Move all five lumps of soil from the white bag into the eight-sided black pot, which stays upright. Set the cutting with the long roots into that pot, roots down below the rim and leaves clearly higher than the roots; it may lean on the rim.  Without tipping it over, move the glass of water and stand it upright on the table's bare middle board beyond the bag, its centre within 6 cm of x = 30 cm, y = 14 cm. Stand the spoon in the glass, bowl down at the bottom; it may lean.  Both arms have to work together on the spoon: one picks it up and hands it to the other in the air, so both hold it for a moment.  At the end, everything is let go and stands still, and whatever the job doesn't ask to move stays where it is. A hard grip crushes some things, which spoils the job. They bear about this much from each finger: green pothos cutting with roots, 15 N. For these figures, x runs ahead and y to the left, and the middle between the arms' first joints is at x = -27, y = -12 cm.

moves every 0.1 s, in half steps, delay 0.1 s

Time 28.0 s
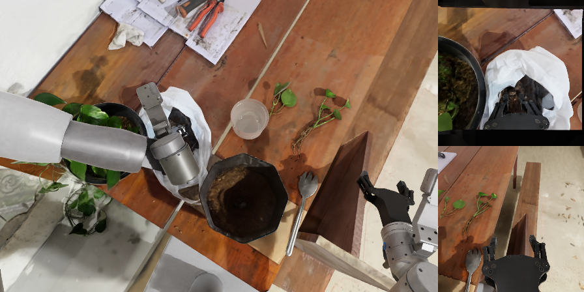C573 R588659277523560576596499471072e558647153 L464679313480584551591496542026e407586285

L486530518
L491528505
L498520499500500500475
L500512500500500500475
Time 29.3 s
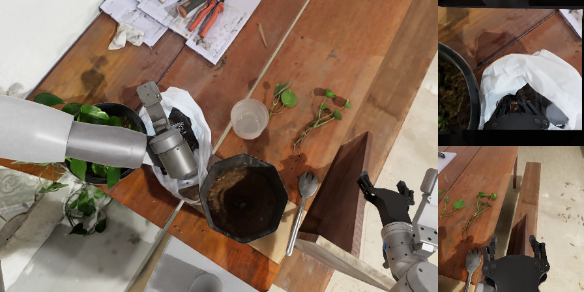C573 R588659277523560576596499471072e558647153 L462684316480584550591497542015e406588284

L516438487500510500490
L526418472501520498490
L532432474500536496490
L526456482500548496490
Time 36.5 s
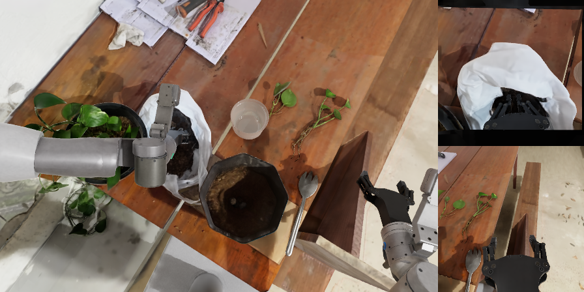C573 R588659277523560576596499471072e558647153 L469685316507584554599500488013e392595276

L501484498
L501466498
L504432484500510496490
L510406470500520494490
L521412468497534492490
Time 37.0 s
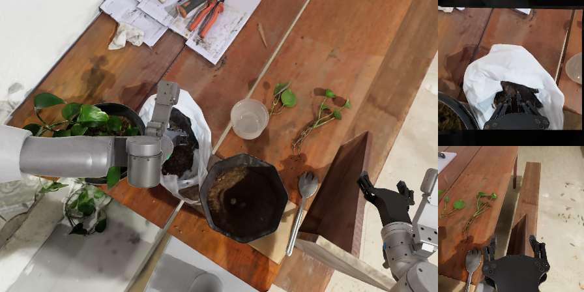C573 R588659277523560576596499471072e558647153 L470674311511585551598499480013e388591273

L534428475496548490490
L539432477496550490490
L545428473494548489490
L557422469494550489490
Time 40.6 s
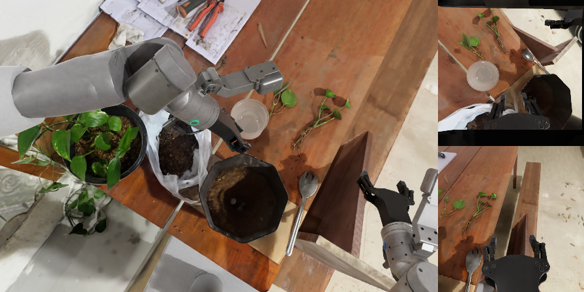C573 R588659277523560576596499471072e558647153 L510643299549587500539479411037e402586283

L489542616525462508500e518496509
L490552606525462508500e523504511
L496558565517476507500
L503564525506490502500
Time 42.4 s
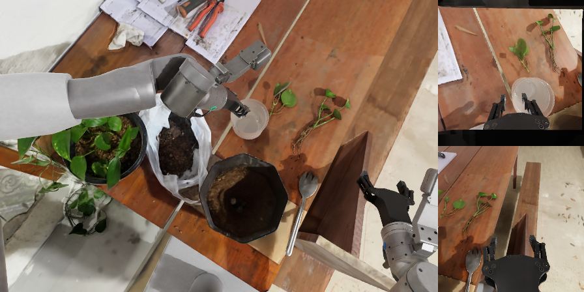C573 R588659277523560576596499471072e558647153 L511666326540586531564497423038e410592286

L498510499499500502463
L499500502502500501476
hold
hold
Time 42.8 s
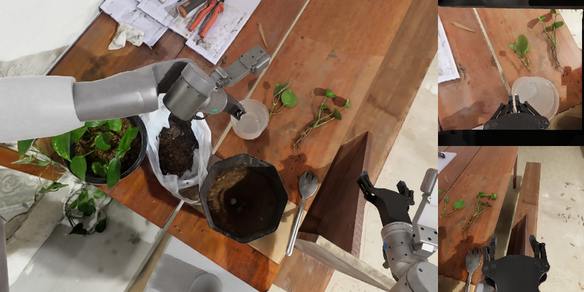C573 R588659277523560576596499471072e558647153 L510667326539587531564498423005e410593286

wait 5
R488504502499486491473 L499484504
R480508503500472485473 L496466505
R470520499497456475460 L486464525
R463528496495444468470 L479466543
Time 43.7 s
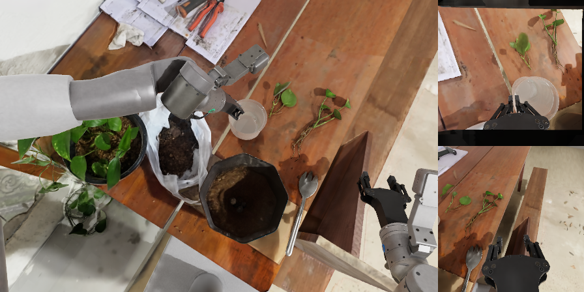C573 R583659279514557581599490490038e569639148 L509664326539587530563498423005e409591285

R463532490492436467482e618400469 L460480562
R467532487490436470495e605400490 L453486570
R474526483492436471500 L450488573
R473524481491434473500 L450488571
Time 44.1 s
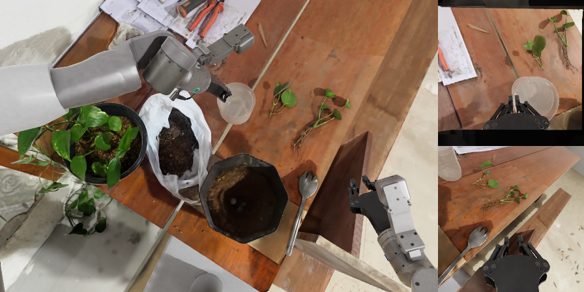C573 R574665277488560579588470537019e589623145 L499663339539587530563498423005e405589284

R476524480489434474500 L450490571
R474520483491434475500 L449490570
R471514486490436477500 L444490566
R468512489490436477500 L441488563
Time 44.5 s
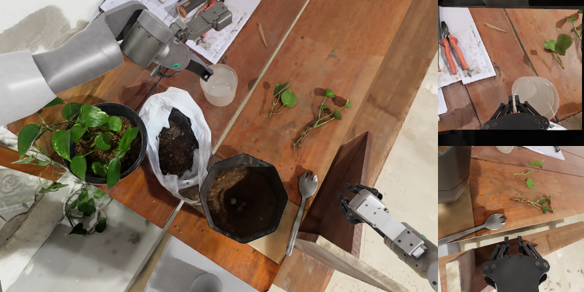C573 R567670271463571561552462576019e597614152 L489663351539587530563498423005e403588283

R466506493494434478500 L449490553
R464506494494434478500 L458492546
R469504496493436474500 L481504527
R468502498493436474500 L494512515
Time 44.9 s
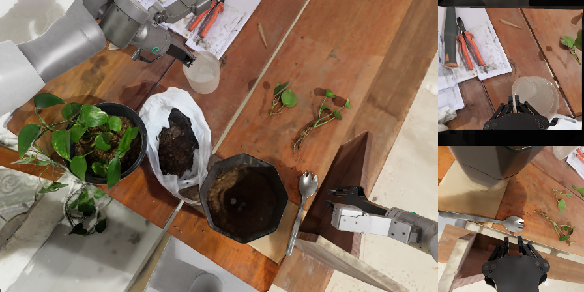C573 R559673268453581534503463593019e599615166 L480664360538587531564499423005e402587283

R472500500493434474500 L502514505
R475500499493434474500e505476590 L504508501
R479500498494436472500e517438593 L505502504
R487500495493436469500 L505502504
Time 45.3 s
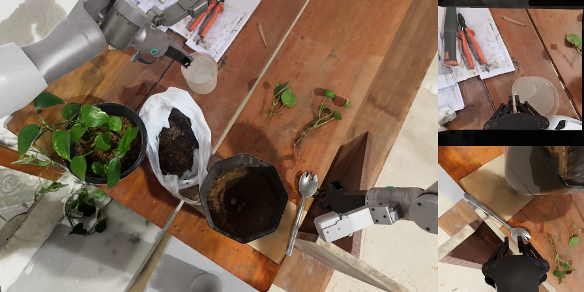C573 R554674266458590511458470586019e599614182 L479667360539587531564499423005e403588283

R491498494493434469500 L504500501499500497530
R493496497490434470500 L504500500498500499530
R495498496490436470500 L501474498500500500523
R495498496490438470500 L495446496500500500506
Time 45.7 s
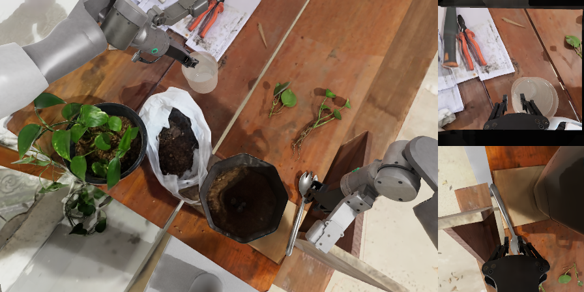C573 R551674264480597486415490552019e599597203 L480666360539587530564498423033e402587283

R495522491493458480500e471448564 L494432498
R498542493498478488500 L494436498
R506532491498492495500 L499462497
R498510495e495496507 L500486500
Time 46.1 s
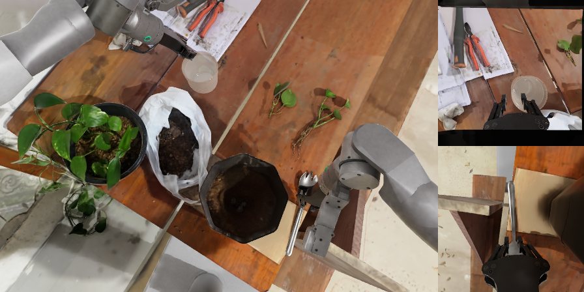C573 R550680262493598480406500534019e595589213 L479654359540586531564498423034e400584282

hold
hold
hold
hold
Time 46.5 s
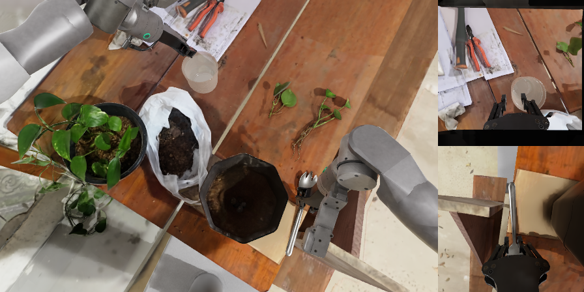C573 R550680262493598480406500534019e594589213 L479654359540586531564498423034e399584281

R495514496 L510478480498500493500
R492528493 L524456462500502485500
R494532489e493490512 L541422441501504475500
R497526492e492478516 L551402426500504468500
R506518496 L554392418501504464500
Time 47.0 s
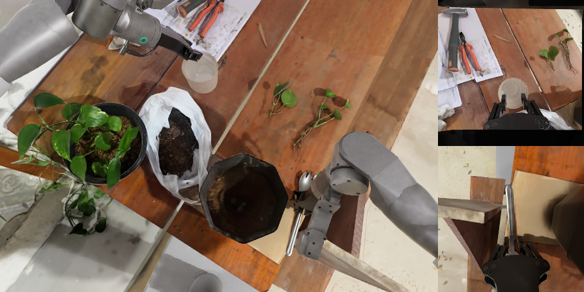C573 R548685261492598480406500534019e594589214 L487641347554579529562486422034e392583277

R503518497 L552392417501502464500
R501512498500500500481 L552396417501504466500
R501506498498500499481e492474514 L551396419502504467500
R500502500500500500491e490466515 L540420436502502473500
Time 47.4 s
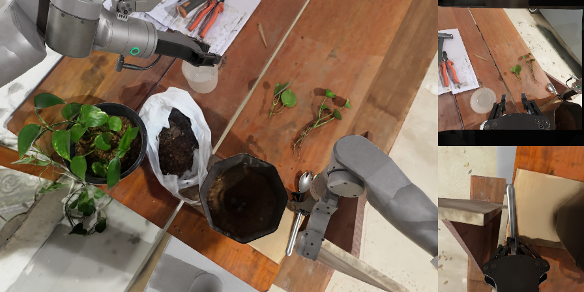C573 R548687261492598480406499534010e593587216 L498620331573562528555471422034e384582270

R504502500501498498491 L527442453501502481500
R505502498501500498491 L513472477501502492500
R503502497 L504488495
R501502498
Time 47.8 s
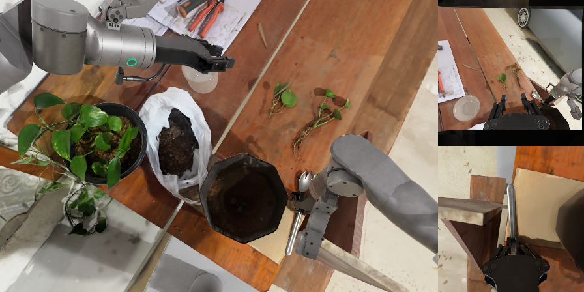C573 R548687261493598480406500534010e592584217 L501613325578556527551467421034e381582267

hold
hold
hold
hold
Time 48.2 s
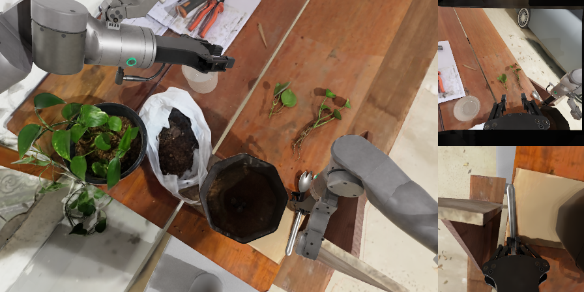C573 R548687261493598481406500534010e592583217 L501612325578556527551467421034e381582267

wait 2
R503480499
R502460501
R511452526502512512491
R519456549502522522491e510474487
R537458569505538530491e514484482
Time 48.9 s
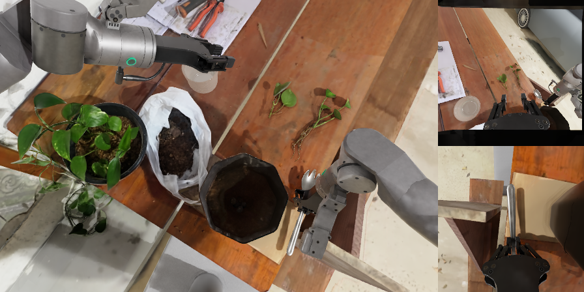C573 R549680264483597480409493541010e594581215 L501612325578556527551467421034e381582267

R544456580508546535491
R547458577509550538491
R538462571510550540491
R529466563508550540491
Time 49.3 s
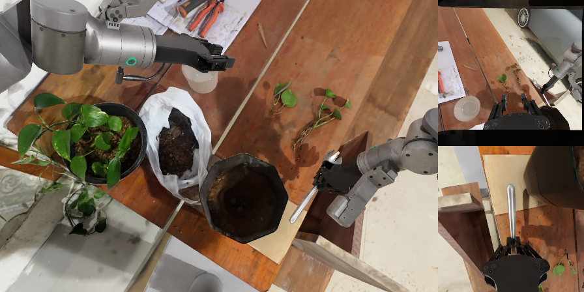C573 R557672278453588496433467567010e597582210 L501612325578556527551467421034e381582267

R524468559507550537491
R514468557507548537491
R508470555506550539491
R494472554503548540491
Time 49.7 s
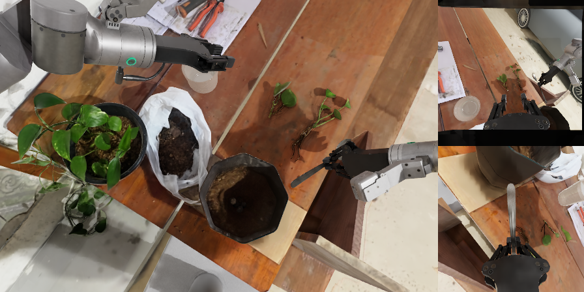C573 R559665290433571520473451583010e600587205 L501612325578556527551467421034e381582267

R486472552501546541491
R469468557498546542491e504540478
R458466557498544544491e502542479
R438460559500542549491
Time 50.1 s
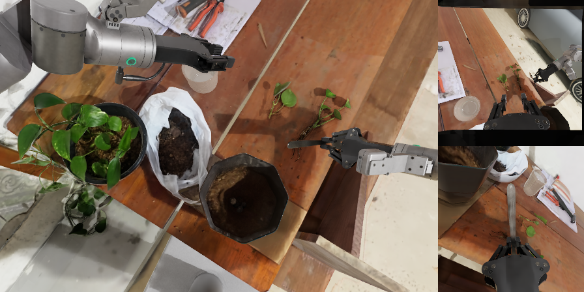C573 R554659302425549545518450585010e601593201 L501612325578556527551467421034e381582267

R431462561498540549491
R414458559496538548491
R403454560496536548491
R393450552499534547491
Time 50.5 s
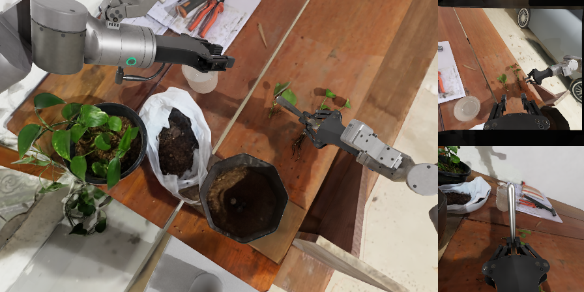C573 R539651316430525567558466574010e599601200 L501612325578556527551467421034e381582267

R393450548499536547491e473556509
R411458534499526536491e473552509
R432468520498518527491
R470480512499510514491
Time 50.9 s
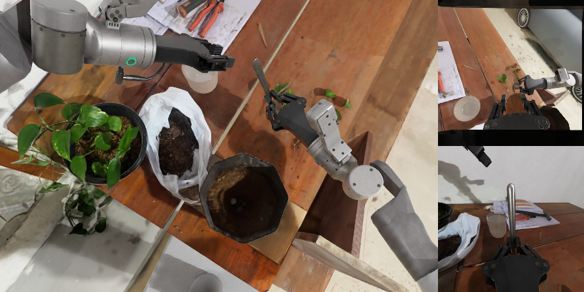C573 R522644324442509581579484559010e595609202 L501612325578556527551467421034e381582267

R484488502
R500492504
R503492503
R503492503
R503492503
R501494503
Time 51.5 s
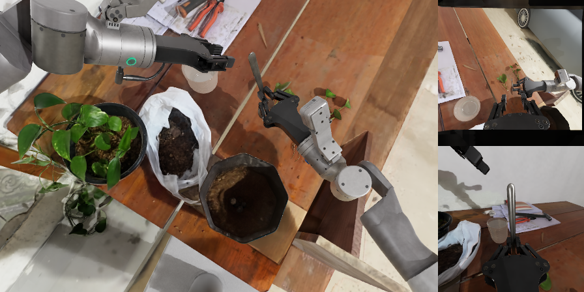C573 R520643324442508581580486559010e594610203 L501612325578556527551467421034e381582267

R501496503
hold
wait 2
L519514506
L538528513498500499500
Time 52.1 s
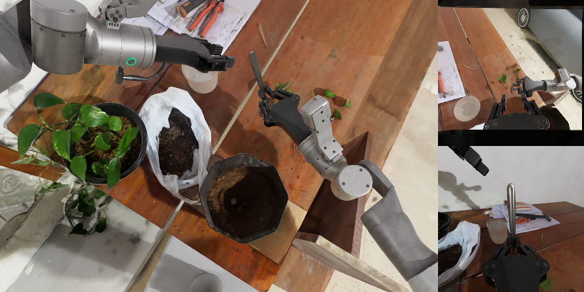C573 R520643324442508581580486559010e594610203 L503612326578555528551467421034e383582269

L544540513
L544540515
L540536514
L534532511
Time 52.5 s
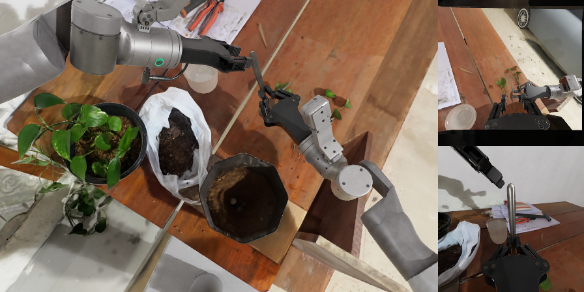C573 R520643324442508581580486559010e594610203 L512619328579555527551466421034e389583274

L528528511
L529526509
L516518504497500501466
L504510500497500501466
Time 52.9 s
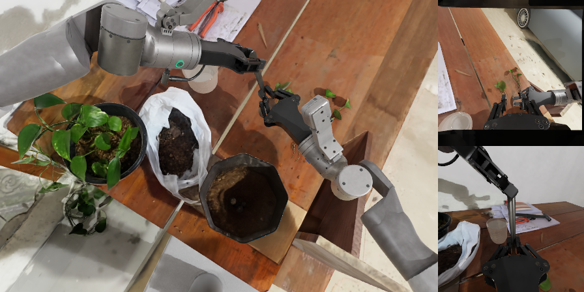C573 R520643324442508581580486559010e594610203 L517623330579556526551466421022e393584277

L499504502498498499479
hold
hold
hold
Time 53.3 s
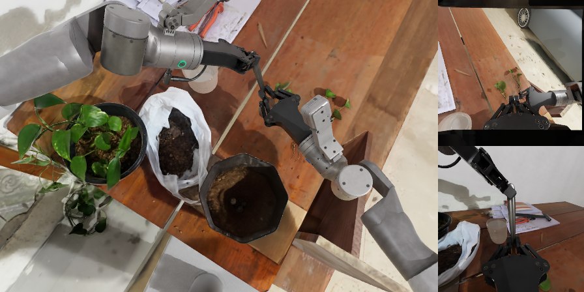C573 R521643324442508581580486559010e594610203 L517623331579556527551465421003e394584278

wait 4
R498500499500500500514
R498500499500500500511
R498500499500500500508
hold
hold
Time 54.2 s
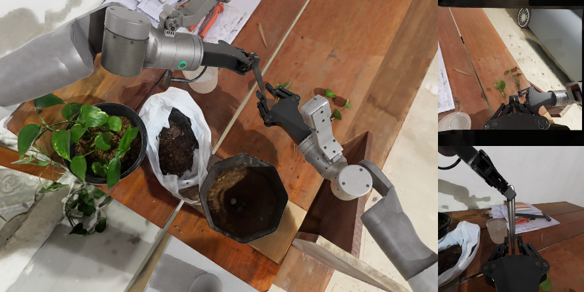C573 R520643324442508581580486559019e595610201 L517624330579556527551465422003e393585278

hold
R518498477
R534498453
R549512457486514509500 L485492511
R549526468469524518500 L470484522
R545530479461530523500 L450470540
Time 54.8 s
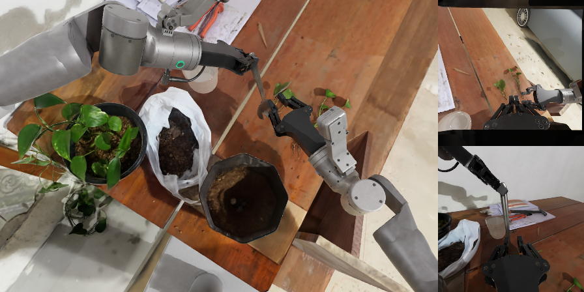C573 R529644317449513585585498552019e599609195 L514623331579556526551465421003e392584277

R546530492459536527500 L440464547
R541532495459536529500e501516477 L434462553
R541534495459536527500e497518481 L434462553503498499498
R543534495459536527500 L431468554
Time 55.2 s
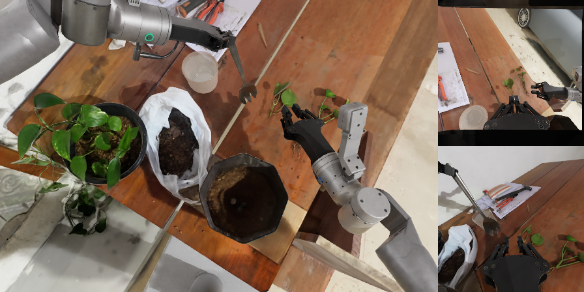C573 R539651316469532589593528522019e600610190 L502616340579556526550466421003e388582274

R543534495459536527500 L429472556
R542534497459536527500 L429482556
R540534497459536527500 L429486556e494508493
R544534498459536527500 L429494554e495510496
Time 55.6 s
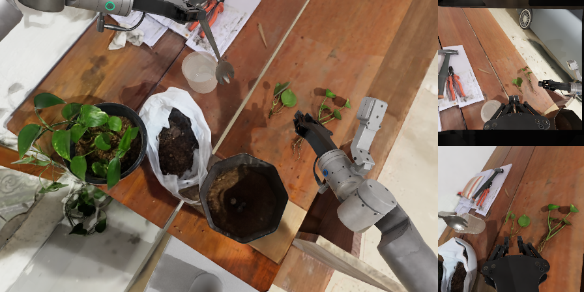C573 R547658315482552583588547490019e599612190 L490612349579556526550466420003e386582272

R548532499459536527500 L432500553
R547530501459536527500e480518529 L445504541
R548528504460536525500e474522533 L460502531
R542538502459538527500 L480500518
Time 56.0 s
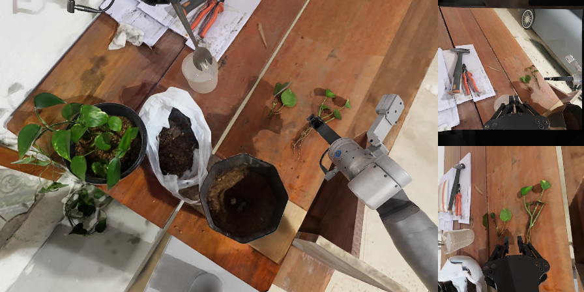C573 R557666314490576564567553448019e595614196 L477613358579556526551466421003e386582272

R541544499462536526500 L494498509
R527550502477522515500
R516556504491510505500e468540505
R504540500e475538497
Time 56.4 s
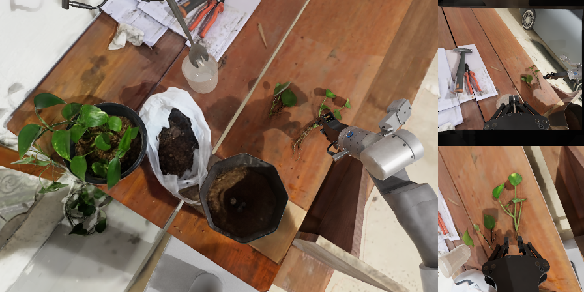C573 R563675314491585552551549429019e591617201 L476613359579556527551466421003e386582272

R498520495
R503502499
hold
hold
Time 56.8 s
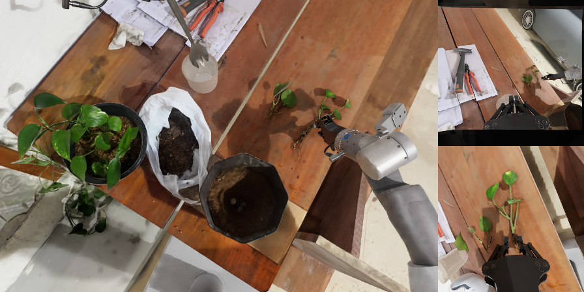C573 R562678314490585551549549428019e588621201 L476612359579556527551466421003e387583272

hold
L499526504
L496550509
L494580510498500499498
L495590513
L492584510
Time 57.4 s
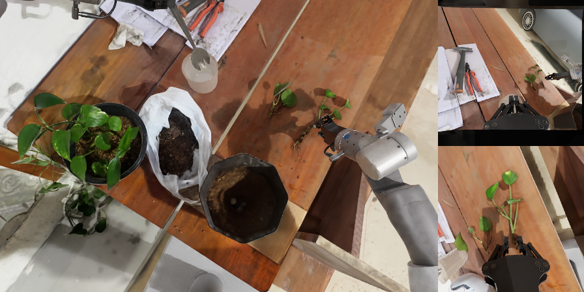C573 R562678314490585551549549428019e588621201 L476625362580554527551466421003e387585273

L493566506496498499498
L494548504
L495542502
L496536500499502497498
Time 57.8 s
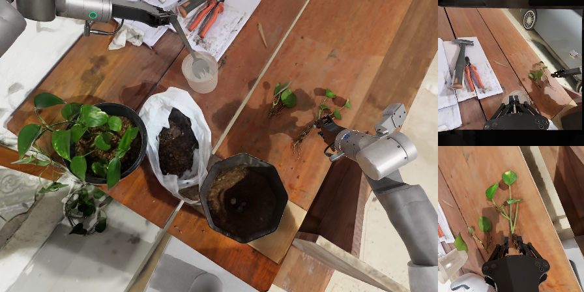C573 R562678313490585551549549428019e588621201 L475635364580554528551464422003e388588274

L494534500
L493534502496500499498
L496530500e504520501
L498518499498500499530e501516498
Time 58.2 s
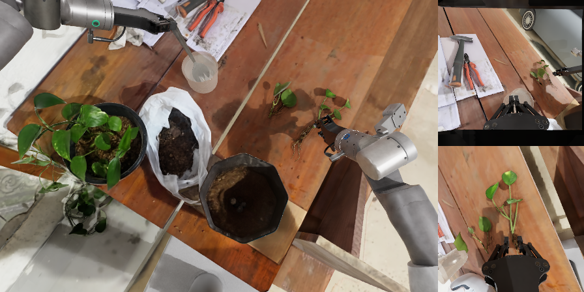C573 R562678313490585551549549428019e588621201 L474641364581553526550463422003e389590274

L498508499498498499530
L500500500500500500523
L499502497500500500506
hold
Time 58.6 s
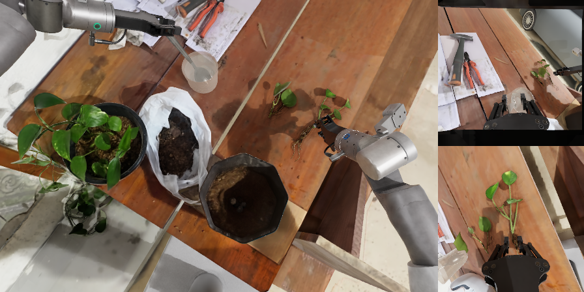C573 R562678313490585551549549428019e588621201 L474642364581552526550462422032e389591274

hold
hold
hold
hold
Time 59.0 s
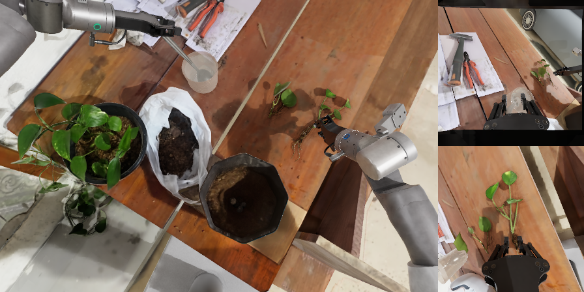C573 R562678313490585551549549428019e588621201 L473642364581552526550462422032e388591273

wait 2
R500512506 L486488497
R499526513503502499500 L471476491
R495530513 L459464490
R492528510e475522509 L455460489
R495522513e473522509 L449456488
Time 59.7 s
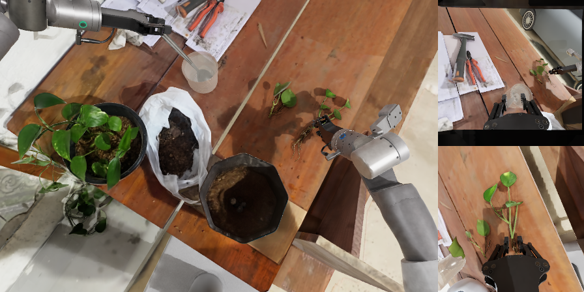C573 R563683316492585552550549428019e586622203 L466636361581553526550462422032e385589270

R491522512 L442452490
R497512507 L449458493
R497504503 L461466495
R497500501500498500495 L480482496
